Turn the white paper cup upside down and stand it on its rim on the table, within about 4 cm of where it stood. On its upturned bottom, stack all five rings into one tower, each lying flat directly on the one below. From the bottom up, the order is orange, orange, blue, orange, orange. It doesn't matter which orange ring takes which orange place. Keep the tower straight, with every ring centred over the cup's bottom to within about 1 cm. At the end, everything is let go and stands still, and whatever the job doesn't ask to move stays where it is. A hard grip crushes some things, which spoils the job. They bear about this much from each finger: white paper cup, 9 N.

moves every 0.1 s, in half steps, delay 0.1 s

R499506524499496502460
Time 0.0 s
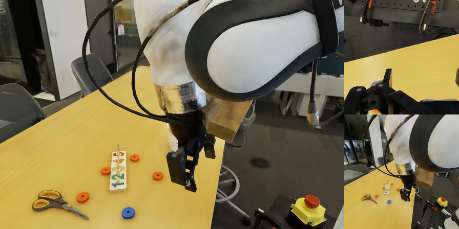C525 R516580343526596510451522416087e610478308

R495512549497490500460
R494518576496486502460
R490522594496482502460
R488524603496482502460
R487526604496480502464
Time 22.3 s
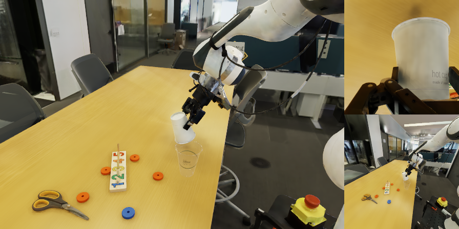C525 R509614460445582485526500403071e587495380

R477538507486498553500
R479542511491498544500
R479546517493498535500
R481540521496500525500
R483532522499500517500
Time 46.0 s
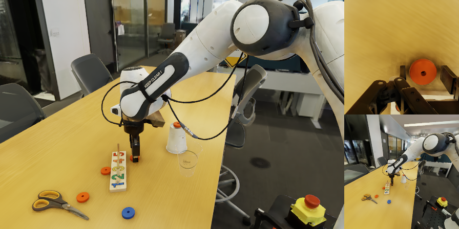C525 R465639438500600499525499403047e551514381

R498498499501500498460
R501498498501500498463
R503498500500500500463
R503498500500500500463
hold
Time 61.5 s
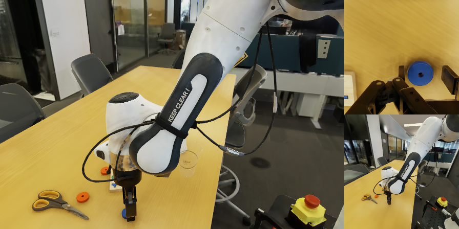C525 R471638371500600500525500403055e554492357

R493502502500500500460
R496500502500500500460
R500498500500500500460
R503498500500500500460
R503498500501500498463
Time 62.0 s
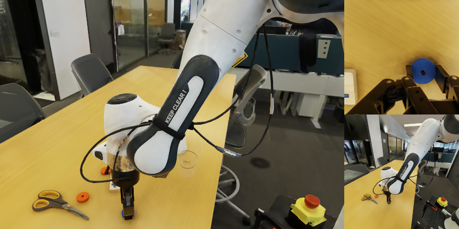C525 R470639372500600499525499403037e553493357

R504498498501500498463
R504498498500500500463
R504498501
R504498501
R504498501
R504498501
R504470501
R504442501
R512420517
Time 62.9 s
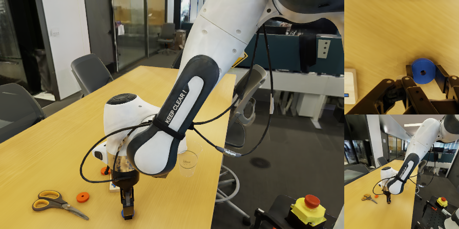C525 R470638372500600500525500403037e554492357

R523404533
R536410551
R543422562
R548438565
R547448563
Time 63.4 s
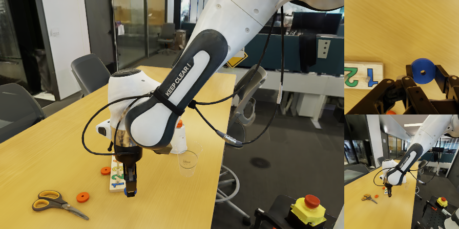C525 R472625381499600501524501403037e561487354

R546454561
R544454560497496498490
R540454562
R536454564
R535454568496496499490
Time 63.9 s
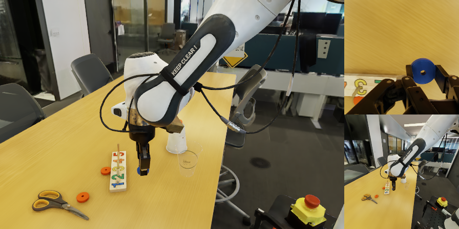C525 R479618396500600502524502403037e567484353

R534456570496496499490
R533458572494498501490
R533458572494498501490
R533460572493498499490
R532460573493496499490
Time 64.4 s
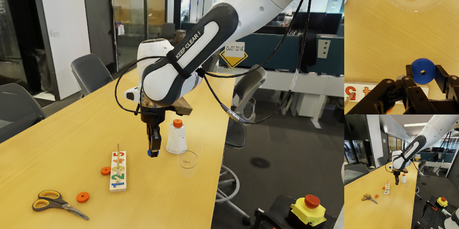C525 R486612411500600502524502403037e571483354

R530460572494496501490
R527462572494496501490
R527466572494496501490
R526468571493496502490
R524474573492498501490
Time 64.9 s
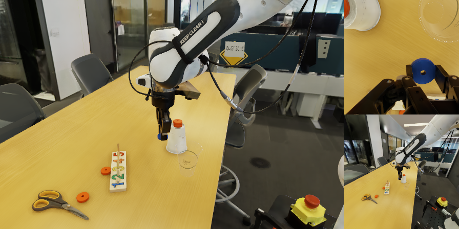C525 R493605426501600503525503403037e573483356

R522478576492498501490
R521484577490496503490
R518488580492496504490
R518496580492496504490
R517500579492496504490
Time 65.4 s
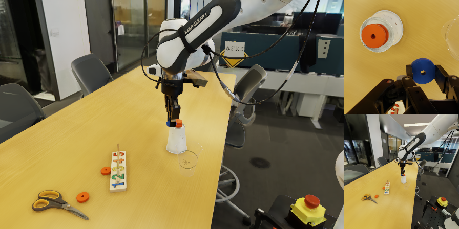C525 R500601441502600503524503403037e574485360

R508502557490496503490
R505504549490496503490
R501504544493496502490
R501504541493496502490
R502504537493496502490
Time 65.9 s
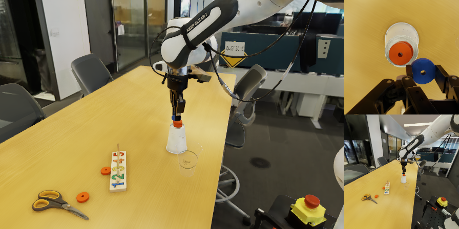C525 R504601452501600503524502403037e574487366

R501504528493496502490
R500506523493496502490
R498508519493496502490
R498510519494496501490
R498510519496496502490
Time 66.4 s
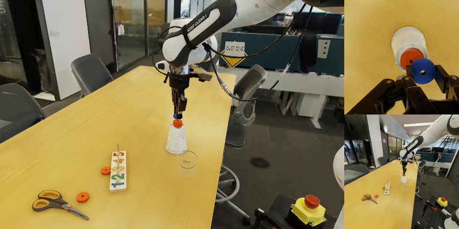C525 R506601457501600502524502403037e574489369

R500512520496496502490
R501512518496494502490
R498508516496494502490
R496506512496496502490
R494504508496496502490
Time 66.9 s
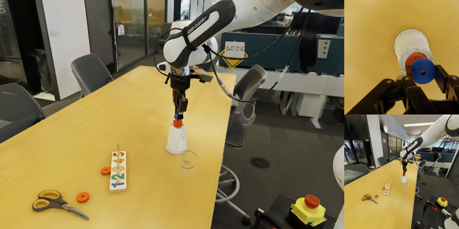C525 R506603459501600501524501403037e574491371

R494502508496496502490
R495502506496496502490
R495502506496496502490
R495502503
R494502501
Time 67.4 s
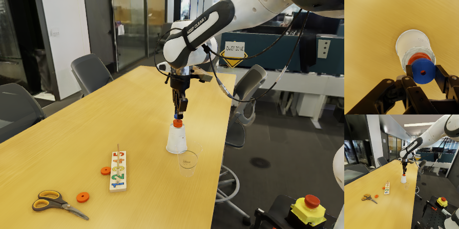C525 R506603460501600501525501403037e574491371

R494500498
R494498495
R497498495
R498498496
hold
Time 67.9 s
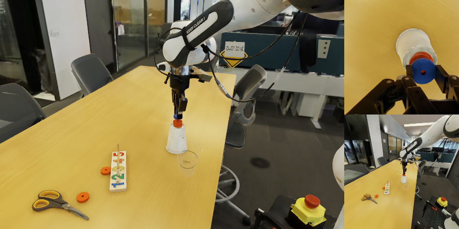C525 R506603460500600500526500403037e573492372

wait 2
R502506497
R504514498
R504518498
R504522498
R503518500
R502512501
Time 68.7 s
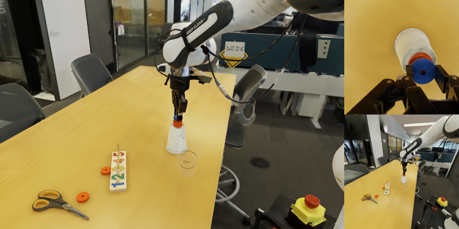C525 R506605460500600498525498403037e573492373

R502508501
R500504503
R500504503
R500504503
R502504501
R502504501
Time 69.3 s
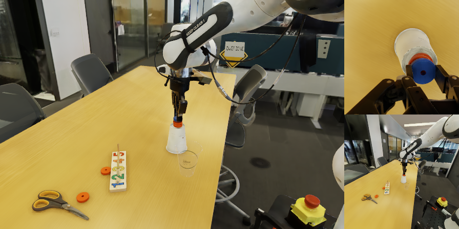C525 R506606460500600499525499403037e573493373

R504502501503500500519
R504500501501500498519
R504498501501500498519
R504496501501500498513
R504496501
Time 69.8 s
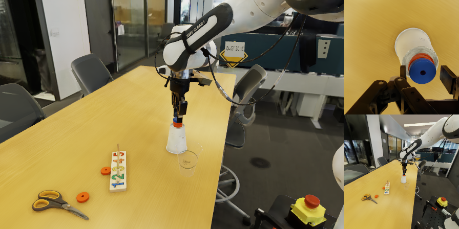C525 R506607460500600499525499403054e573493373

R503496500
R503496500
R503496500
R503496500
hold
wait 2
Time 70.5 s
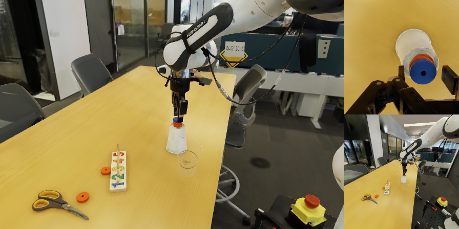C525 R506606460500600500526500403056e573493373

R497480495
R491458493
R467466474499500502500
R445480457496500505500
R428502443495502506500
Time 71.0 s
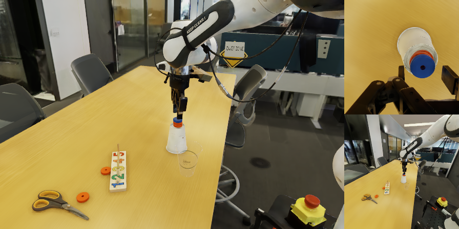C525 R504602460499600502527502404056e573491371

R419518434492504507500
R415524436493504509500
R412526441493506512500
R411530445493506512500
R411534448493506512500
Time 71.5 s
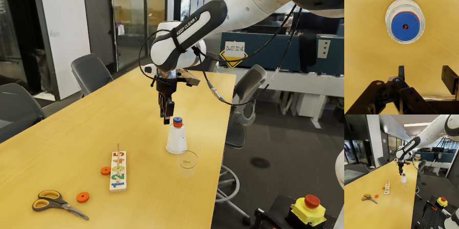C525 R491604449497600501528501404056e570491369

R408536448493506512500
R407538450493506512500
R405538449492506514500
R405538449492506514500
R405538449492506514500
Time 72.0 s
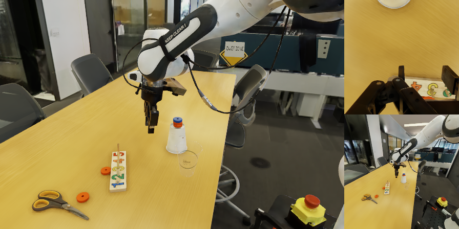C525 R478608439493600500528502404056e566493369

R405538449491508511500
R405538449491508511500
R403538452491506511500
R401540455491506511500
R399542457492506514500
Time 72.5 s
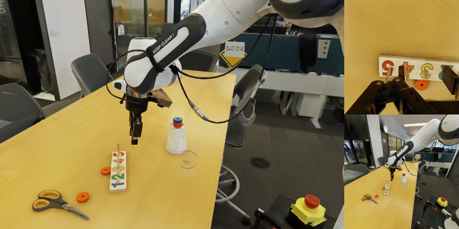C525 R464614429488599498527502404056e561496370

R401544458493506512500
R404546460491506511500
R424538474491506508500
R431540481492506507500
R439540488494506508500
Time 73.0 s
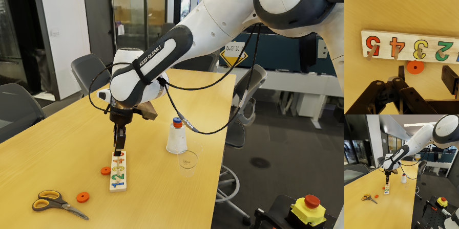C525 R452620420484599497527501404056e555501371

R442542490495506506500
R449538493495506506500
R457538497495506503500
R465536503496506502500
R469534507498506503500
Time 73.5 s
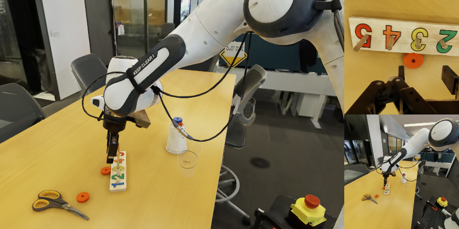C525 R446625417481598495527500404056e551504372

R473534509
R475534509
R475534509
R475532509
R475526509
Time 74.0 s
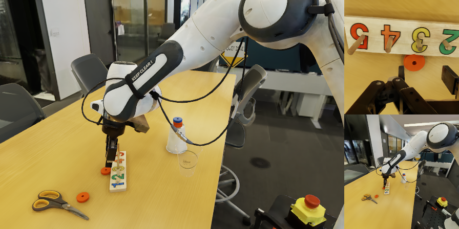C525 R445629416481598495526500403056e550507373

R477520510
R478516508
R480514510
R482514506
R488510506
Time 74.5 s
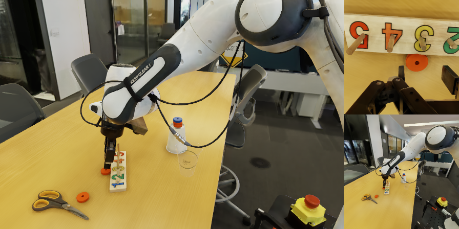C525 R443631417480598495525500403056e549509374

R493506502
hold
hold
R503496500
R504496498
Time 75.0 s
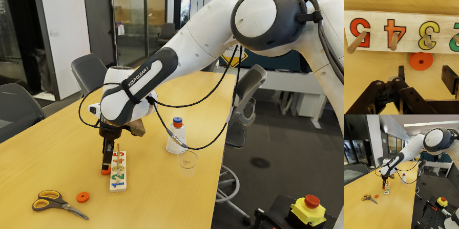C525 R442632418480598495524500403056e547511375

R504498498
R504498498
R505498497
R505498497
R505498497
R504498498
R504498498
R504498498
R504498498
R504498498
R504498498
R504498498
R504498498
R504498498
R504510498
R502522497
R501530498
R496536499
R489534501
R485534503
R482528506
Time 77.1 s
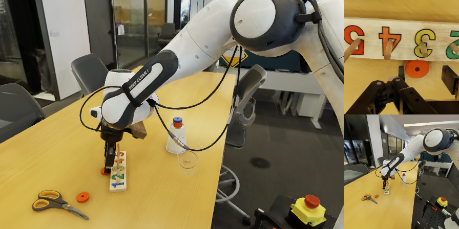C525 R444635416482598494525499403056e547511375

R481522508
R480516510
R480514510
R479514511
R480514510
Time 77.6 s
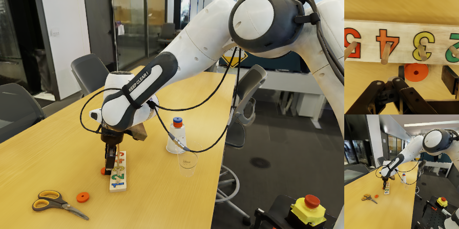C525 R444636416482598494525499403056e547512375

R481514508
R485512506
R488506506499500502460
R492502504500500500460
R498498503500500500460
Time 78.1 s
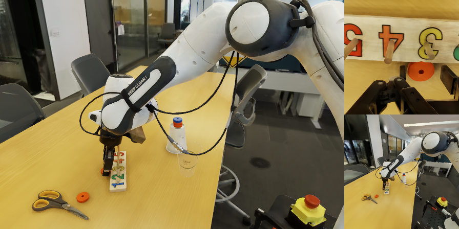C525 R442639417480598495524500403048e546514376

R500496500500500500460
R504498498498500499463
R504498498498500499463
R504498498498500499463
R504498498
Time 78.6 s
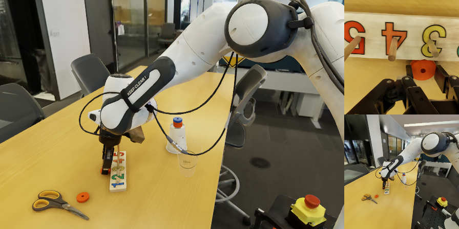C525 R441638418480598495524500403037e545514376

R504498498
R504498498
R504498498
R504472498
R504444498
R507408501
R514380501
R535382510
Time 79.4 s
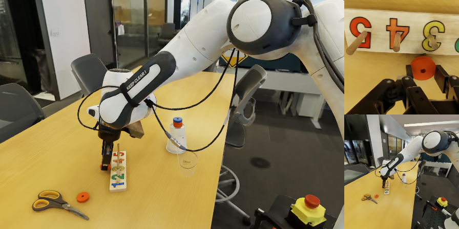C525 R441633419480598496524500403037e547512375

R555396518
R571422523
R583442524
R586456524
R587460522496494502490
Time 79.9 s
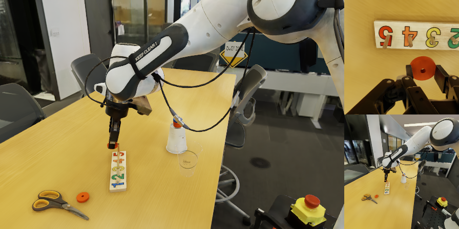C525 R448616426481598496522501403036e554503373

R585462521496494502490
R585462521
R585462521
R584464523
R584466523
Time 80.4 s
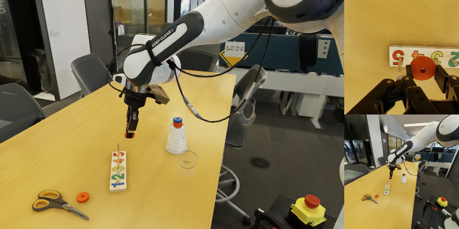C525 R462610435481598496523500403036e562498373

R584468523
R584470523
R583470524
R583470524
R581470526
